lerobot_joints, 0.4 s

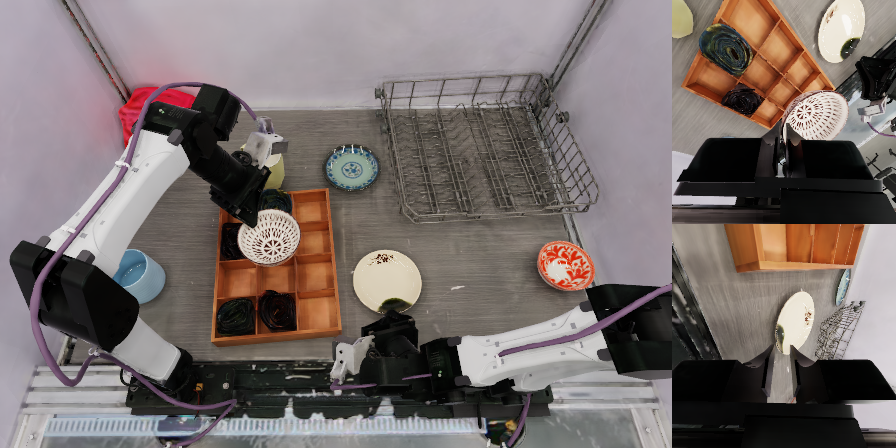R joints 92 71 23 -16 45 -18, 116 -103 62, 69 35 -63, 67 1 74, 22. L joints -20 94 93 -76 21 20, 268 156 215, 7 -40 -91, -66 -70 26, 4. Camera -114 -8 855, 50 1 -87, -1 -100 -2
{"right_j1.pos": 92.3, "right_j2.pos": 70.9, "right_j3.pos": 23.3, "right_j4.pos": -16.3, "right_j5.pos": 45.1, "right_j6.pos": -17.9, "right_grip.pos": 26, "left_j1.pos": -20.1, "left_j2.pos": 93.9, "left_j3.pos": 92.6, "left_j4.pos": -76.3, "left_j5.pos": 21.2, "left_j6.pos": 19.8, "left_grip.pos": 5}

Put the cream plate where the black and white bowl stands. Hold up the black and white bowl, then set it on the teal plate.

{"right_j1.pos": 92.4, "right_j2.pos": 70.6, "right_j3.pos": 22.2, "right_j4.pos": -14.0, "right_j5.pos": 44.2, "right_j6.pos": -17.8, "right_grip.pos": 26, "left_j1.pos": -19.5, "left_j2.pos": 91.9, "left_j3.pos": 92.5, "left_j4.pos": -77.2, "left_j5.pos": 23.8, "left_j6.pos": 20.1, "left_grip.pos": 0}
